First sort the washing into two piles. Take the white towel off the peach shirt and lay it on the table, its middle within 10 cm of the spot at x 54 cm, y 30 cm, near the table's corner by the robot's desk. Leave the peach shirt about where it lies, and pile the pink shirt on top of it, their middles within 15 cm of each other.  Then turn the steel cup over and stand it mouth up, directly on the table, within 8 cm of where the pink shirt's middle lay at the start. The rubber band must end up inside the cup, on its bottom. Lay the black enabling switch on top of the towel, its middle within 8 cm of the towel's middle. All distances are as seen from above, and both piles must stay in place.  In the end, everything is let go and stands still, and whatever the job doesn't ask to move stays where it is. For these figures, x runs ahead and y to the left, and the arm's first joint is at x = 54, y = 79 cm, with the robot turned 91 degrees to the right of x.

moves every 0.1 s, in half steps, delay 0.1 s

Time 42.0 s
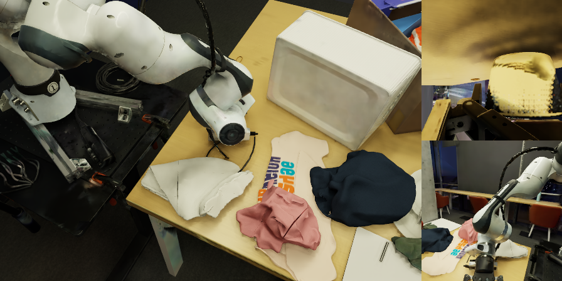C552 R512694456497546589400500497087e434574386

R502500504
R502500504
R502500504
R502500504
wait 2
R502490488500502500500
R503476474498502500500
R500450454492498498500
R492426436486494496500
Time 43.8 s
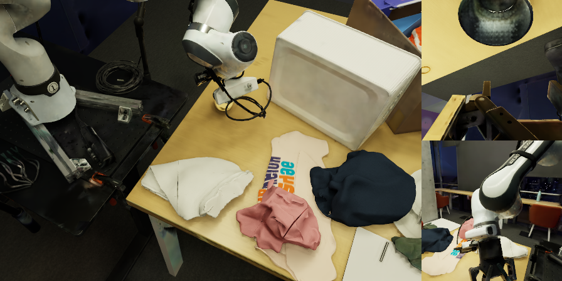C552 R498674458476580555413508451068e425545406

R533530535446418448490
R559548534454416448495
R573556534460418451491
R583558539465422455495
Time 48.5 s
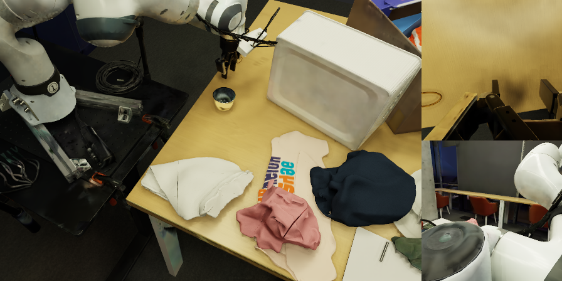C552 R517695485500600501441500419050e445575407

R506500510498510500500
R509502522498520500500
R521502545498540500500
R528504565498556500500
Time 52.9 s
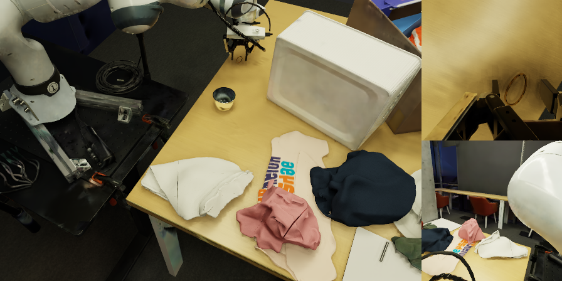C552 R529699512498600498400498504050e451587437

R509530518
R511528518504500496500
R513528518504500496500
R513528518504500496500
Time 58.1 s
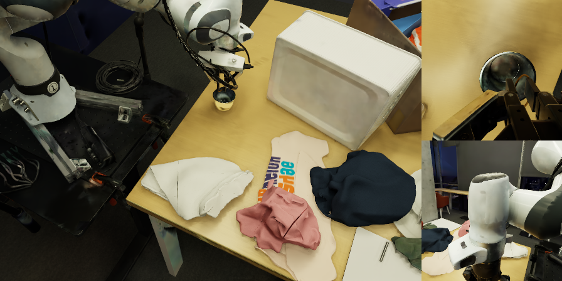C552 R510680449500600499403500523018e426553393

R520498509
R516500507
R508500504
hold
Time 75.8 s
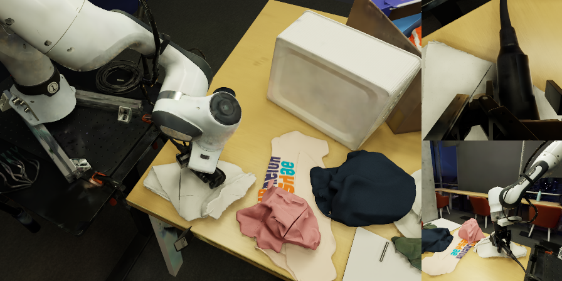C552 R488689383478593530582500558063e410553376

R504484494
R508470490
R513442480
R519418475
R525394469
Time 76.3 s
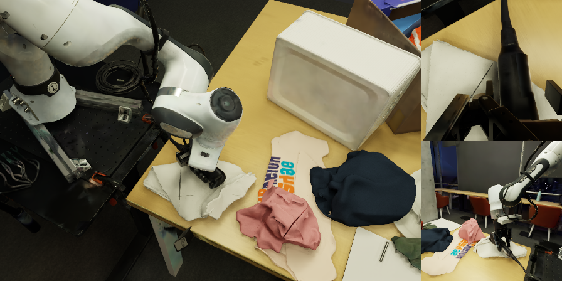C552 R488684381478593529581501558063e408550378

R527378467
R525370469504498498509
R521368473504498496509
R517392479506496496508
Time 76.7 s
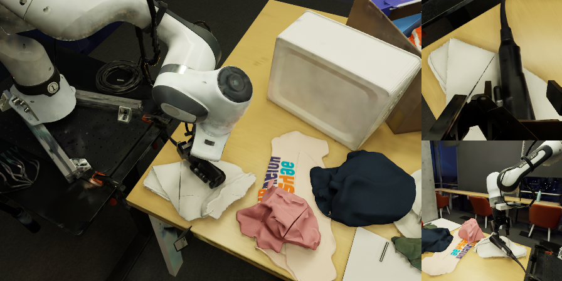C552 R491666376477593528582503557072e405544382

R513414484506496496500
R510450492508496496500
R510476498508496496500
R510492500510496496500
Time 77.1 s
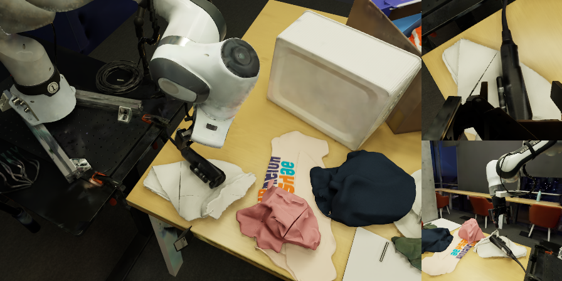C552 R492656374477594526582504557073e403540385

R510498502510496494500
R510498502510496494500
R512498500510498494500
R510498498508498496500
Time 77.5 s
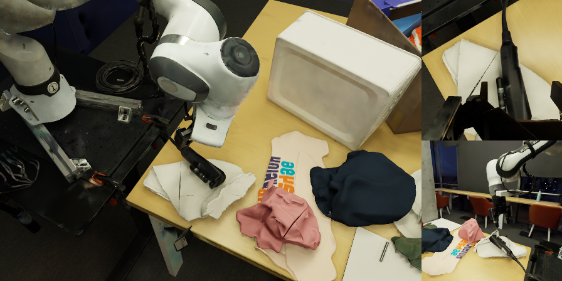C552 R492656374478593528582502557073e403540385

R510500498506498496500
R508502498
R506504500
R504506500
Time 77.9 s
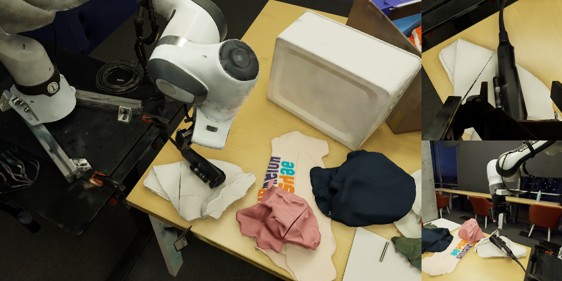C552 R493655374479593530581499558073e403540385

R502504500
hold
hold
hold
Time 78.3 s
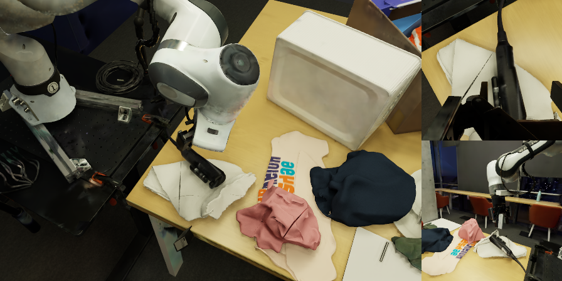C552 R493656374479593531581499558073e403541384

hold
hold
hold
hold
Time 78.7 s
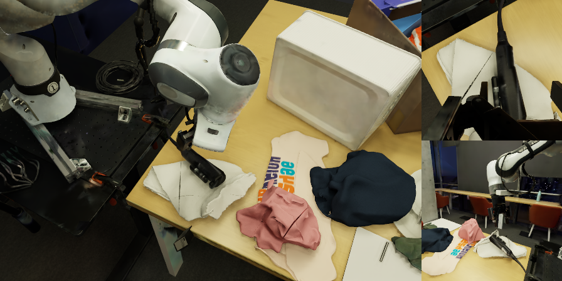C552 R493656374479593531581499558073e403541384

hold
hold
hold
hold
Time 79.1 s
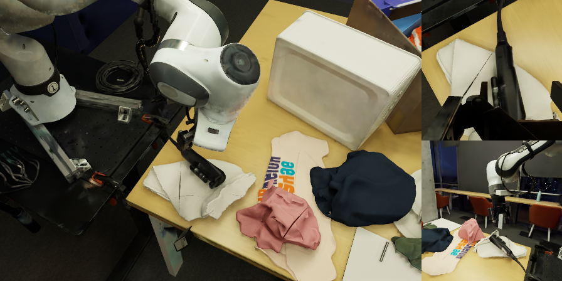C552 R493656374479593531581499558073e403541384

hold
hold
hold
hold
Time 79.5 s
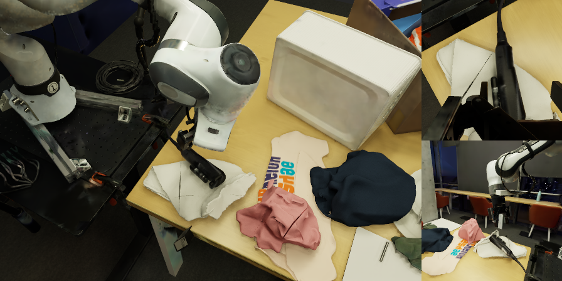C552 R493656374479593531581499558073e403541384

done
